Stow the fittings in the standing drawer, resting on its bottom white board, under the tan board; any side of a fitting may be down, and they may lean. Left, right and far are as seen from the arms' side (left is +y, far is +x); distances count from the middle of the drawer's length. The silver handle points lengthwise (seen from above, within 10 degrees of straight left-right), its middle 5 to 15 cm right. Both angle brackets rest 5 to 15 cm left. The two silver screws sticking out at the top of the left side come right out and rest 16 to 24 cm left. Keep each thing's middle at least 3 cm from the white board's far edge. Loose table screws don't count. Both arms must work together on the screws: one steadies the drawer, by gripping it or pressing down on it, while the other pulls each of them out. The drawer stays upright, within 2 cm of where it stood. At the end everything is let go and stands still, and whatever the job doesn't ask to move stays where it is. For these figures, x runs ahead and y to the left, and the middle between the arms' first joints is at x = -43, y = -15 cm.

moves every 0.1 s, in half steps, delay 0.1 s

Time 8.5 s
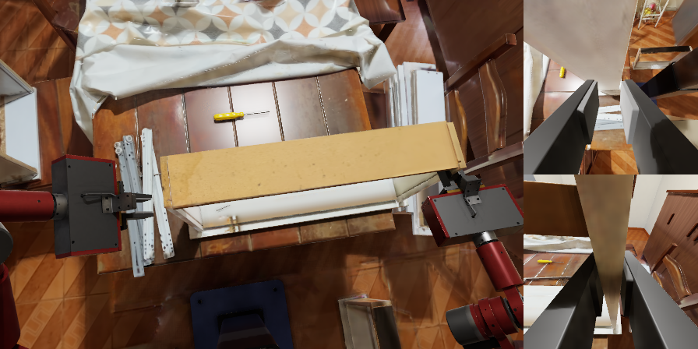C575 R607672299486531594598493516013e632658167 L463669278565575514515505401021e424652212

L493440545498500473500
L495462530498500486500
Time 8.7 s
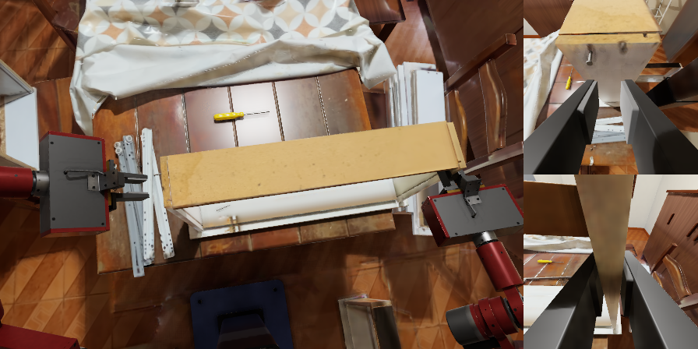C575 R607672299486531594598493516013e632658167 L462660285576564512515501401021e422647218

L498482514499500492500
L497496506
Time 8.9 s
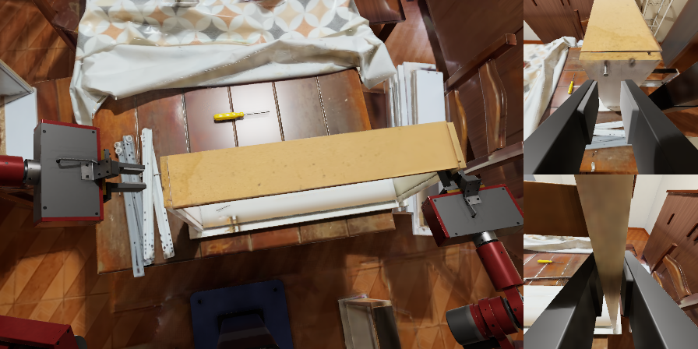C575 R607672299486531594598493516013e632658167 L462657286578561512515500401021e421645220

hold
hold
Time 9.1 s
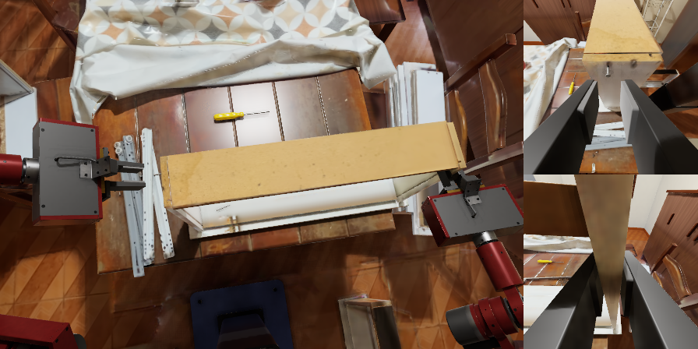C575 R607672299486531594598493516013e632658167 L462658287578561512515500401021e421645220

hold
L512504502
L523510506
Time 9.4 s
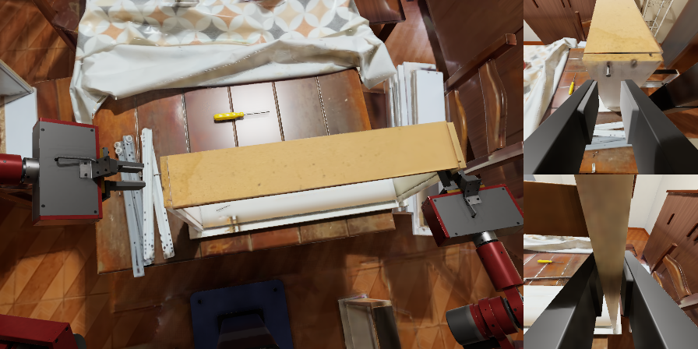C575 R607672299486531594598493516013e632658167 L462658287578561512515500401021e421645220

L528512504
L524510504
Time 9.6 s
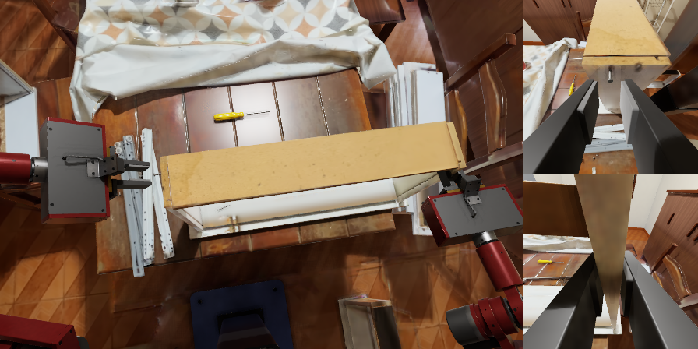C575 R607672299486531594598493516013e632658167 L465659288578561513515501401021e422645220

L514506502500500500479
L504502501500500500479
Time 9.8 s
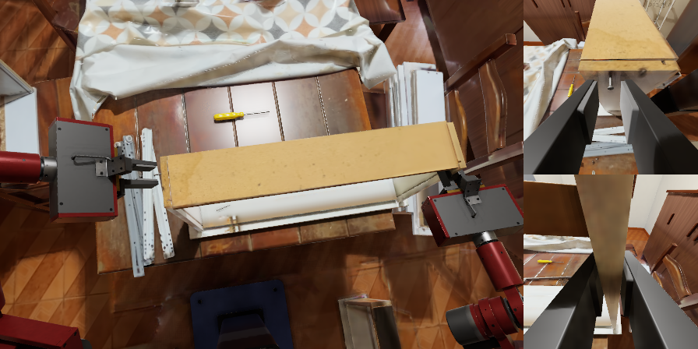C575 R607672299486531594598493516013e632658167 L467660288578561512515501401013e423645220

hold
hold
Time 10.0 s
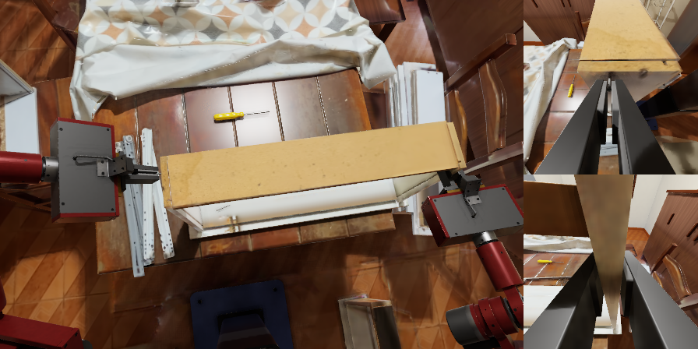C575 R607672299486531594598493516013e632658167 L467660288578561513515501401004e423645220

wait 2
L486500498
L474500498
L472500500
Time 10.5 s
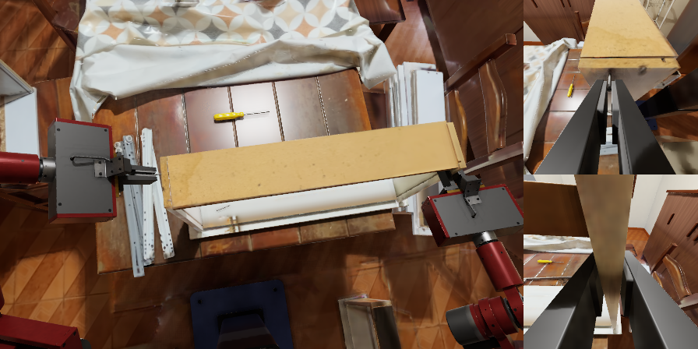C575 R607672299486531594598493516013e632658167 L466660288578561512515500401004e422645220

L472500498
L484502500
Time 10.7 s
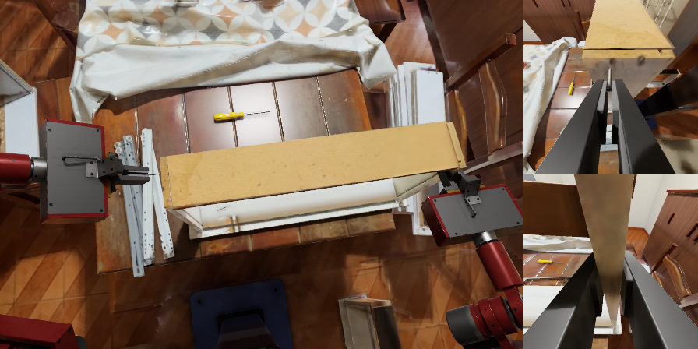C575 R607672299486531594598493516013e632658167 L462660287578561512515500401004e421645220

L496500501
hold
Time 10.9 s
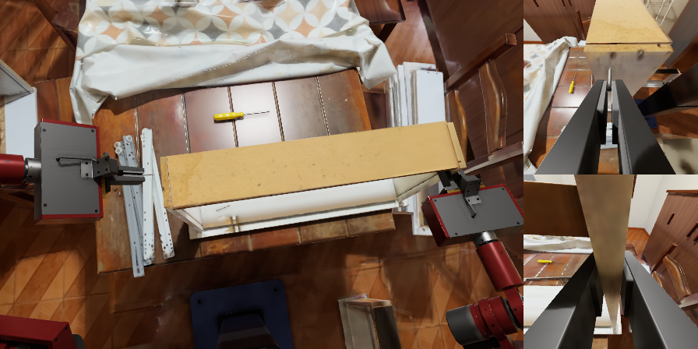C575 R607672299486531594598493516013e632658167 L461660287578561512515501401004e420645220

hold
L494518487498496512497
L490534474498490524497
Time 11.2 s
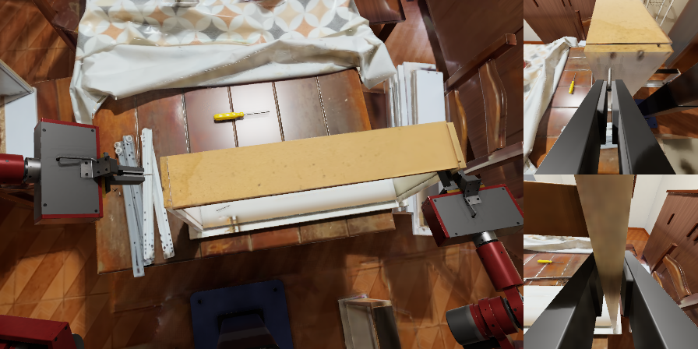C575 R607672299486531594598493516013e632658167 L460661287575565513517501401004e421647218

L485560455496482538497
L479582438496474552497
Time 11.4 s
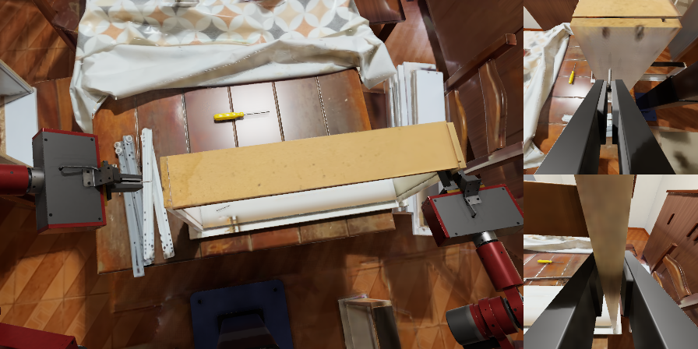C575 R607672299486531594598493516013e632658167 L459666284567572517522502402004e422649215

L483594429499474559497
L487604423501476559497
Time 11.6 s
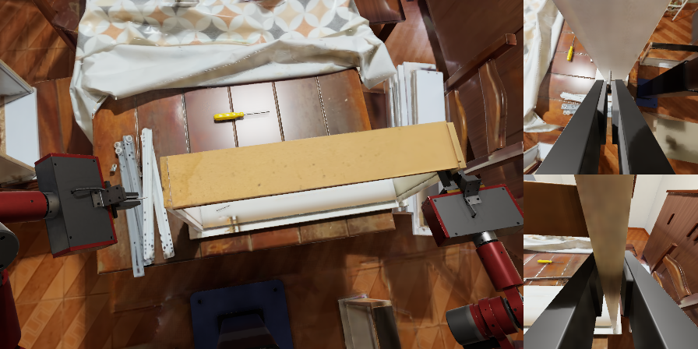C575 R607672299486531594598493516013e632658167 L455678276541588524534510406004e426656205

L512612433516488551497
L535618443527502547497
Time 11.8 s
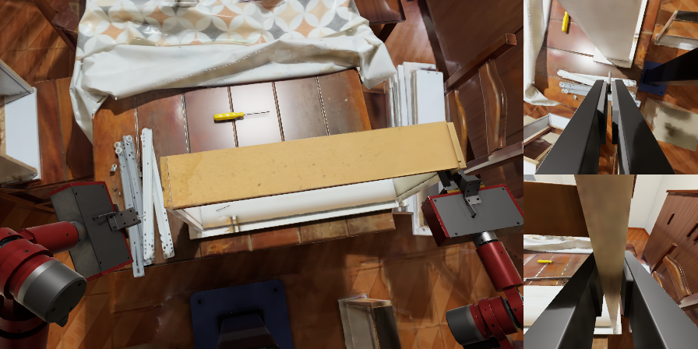C575 R607672299486531594598493516013e632658167 L455689270521592533537524410003e426662194

L556618452537518536497
L574612469547532523497
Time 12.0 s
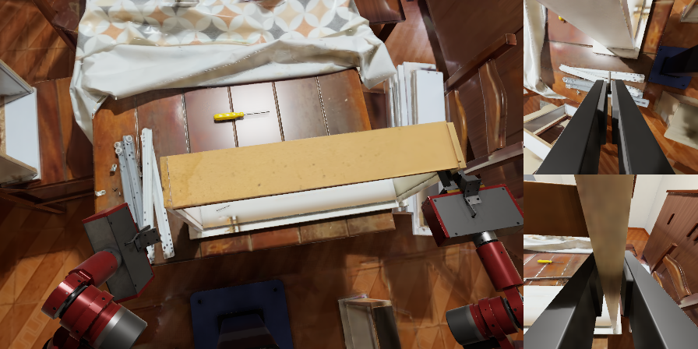C575 R607672299486531594598493516013e632658167 L462700267511588547527543414003e423666181

L576606477550538518497
L581598484550544514497e478504418
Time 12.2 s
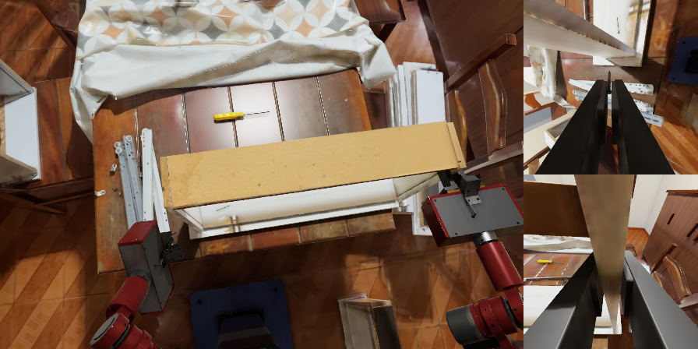C575 R607672299486531594598493516013e632658167 L469708266512580559517557420003e420668173

L584594495549544512497e507500444
L585596499547542511497
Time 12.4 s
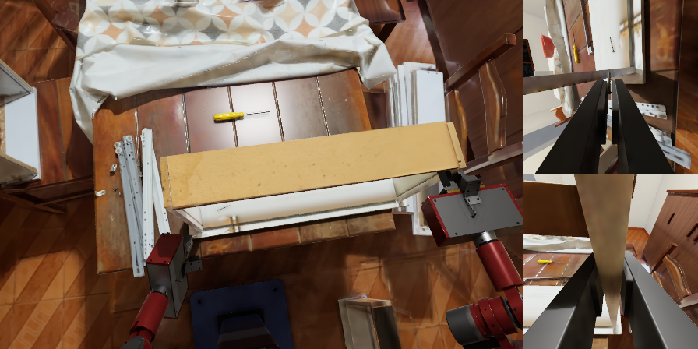C575 R607672299486531594598493516013e632658167 L481720266523563575497577436003e418668166

L567570539517522519497
L564552572490506525497
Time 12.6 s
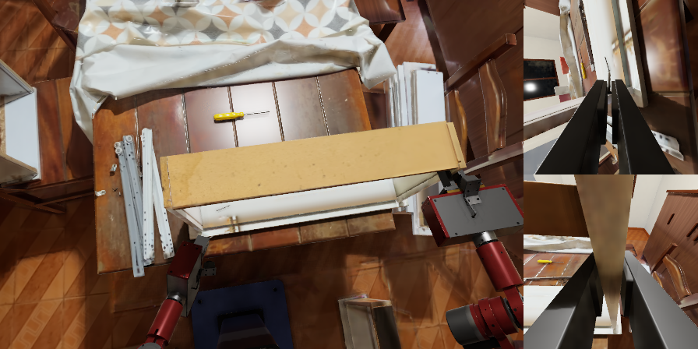C575 R607672299486531594598493516013e632658167 L486727267526558577489581443004e421668168

L540510581483492516497e598472586
L520498568480486509497e580466573
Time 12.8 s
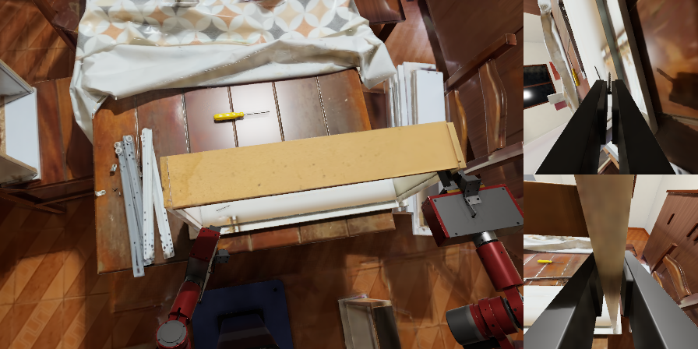C575 R607672299486531594598493516013e632658167 L491732275520564574481577439004e430666178

L513504545490490502497
L512506530
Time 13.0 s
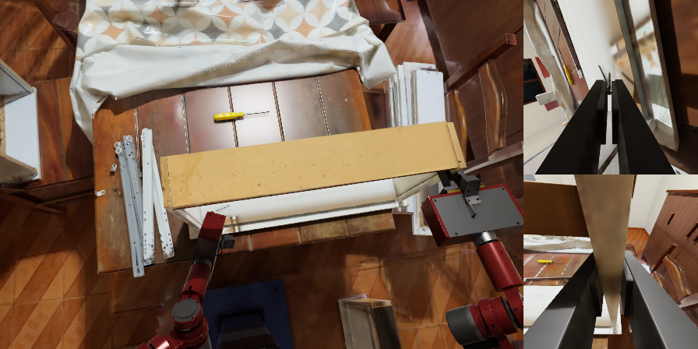C575 R607672299486531594598493516013e632658167 L493733281515569570483572433004e437663184

L502508512500500502518
L501500506500500502518
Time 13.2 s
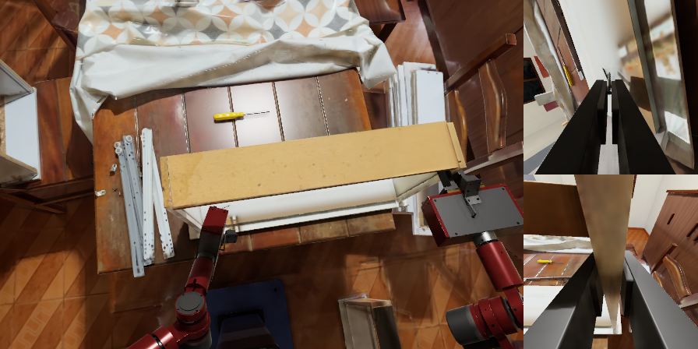C575 R607672299486531594598493516013e632658167 L493734283514569570483572433014e439661188

L502500502500500500507
hold
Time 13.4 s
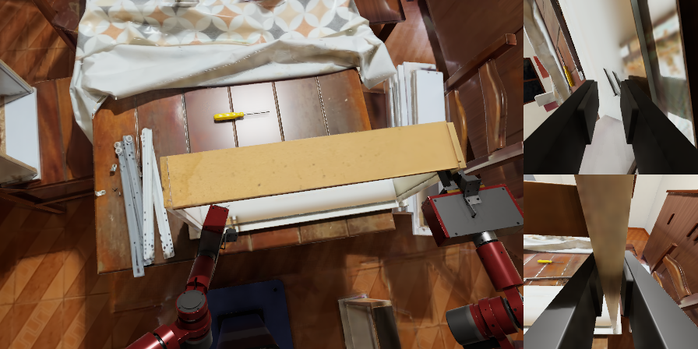C575 R607672299486531594598493516013e632658167 L494734284514570570482572433021e439661188

hold
hold
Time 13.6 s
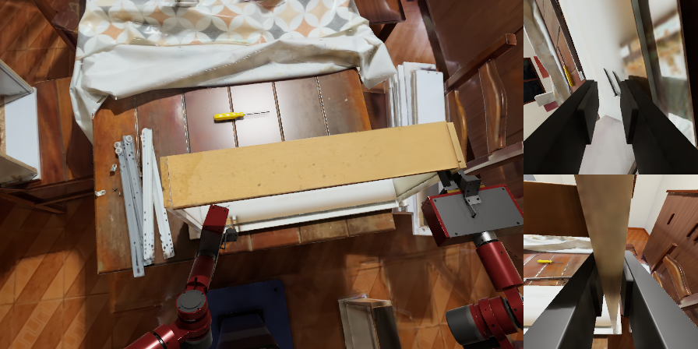C575 R607672299486531594598493516013e632658167 L494734284514570570482572433021e438662188

R500500500500500500527 L498488486500504498500
R500500500500500500527 L496476471503508496500
R503498478500500500515 L503492468506528487500
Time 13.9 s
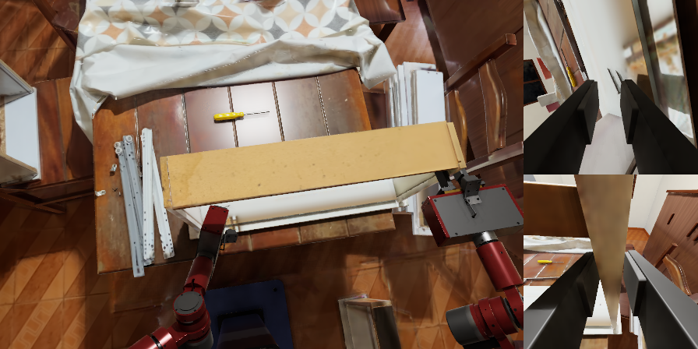C575 R607672299486531594598493516039e632657166 L493730281517568571482573434021e435663184

R504498458 L512504474510546477500
R487524437492498501500 L480472448514518486500
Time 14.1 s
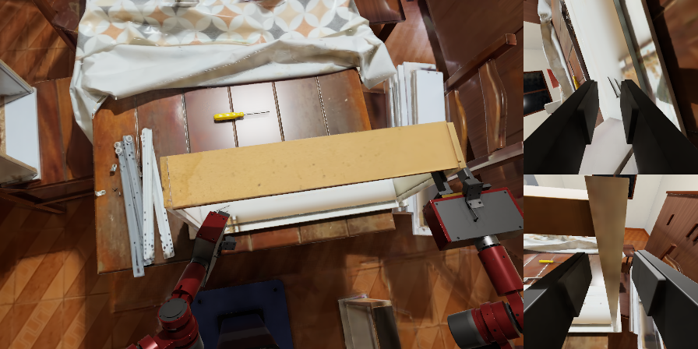C575 R607671295486531594598493517039e631655162 L496730278537563568478577441021e428666179

R471546425484498500500 L453434424515488494500
R445572449474496500500 L446430415507470495500
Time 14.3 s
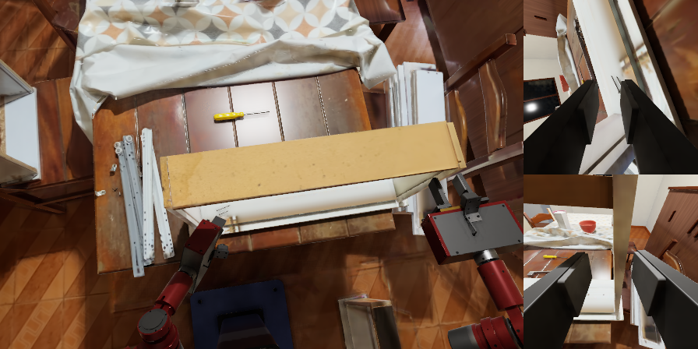C575 R605674289486534593598494518039e630653158 L492724273536559573481581445021e423667173

R420594478465494501500 L433432423503458496500
R416592505470494499500 L413458460490462484500
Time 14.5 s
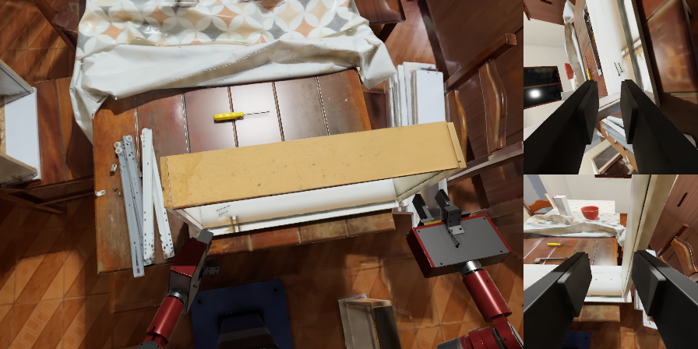C575 R598684284484546588598496519039e628653157 L485716265526556579489583445021e423668160

R420590522472494498500 L392490494478466474500e482494459
R426584545478494499500e475544597 L387510527476474472500e454504509
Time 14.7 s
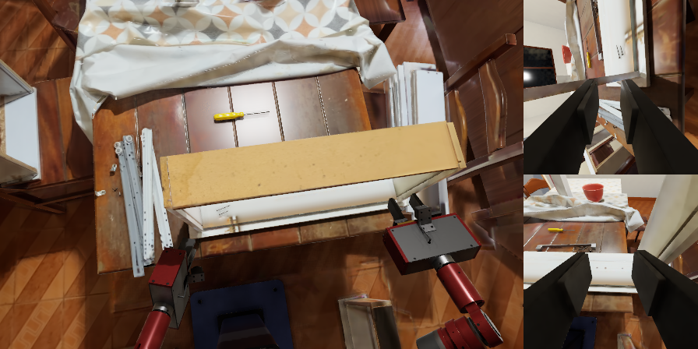C575 R587698285483559579597499522039e626658167 L471712263518560578508578438021e421667152

R433580569484496500500 L394528546474482470500
R443574584488498498500 L392530558474486470500
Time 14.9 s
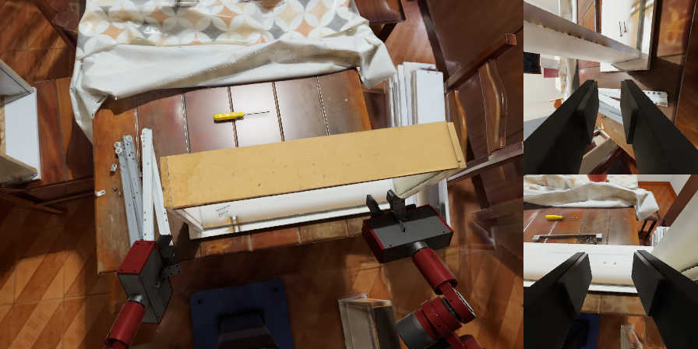C575 R580708292482565574597500524039e622663178 L460716267521567572523568430021e413667156

R447568593492498499500 L391532562474486470500
R453564598494498497500 L389532564474486472500
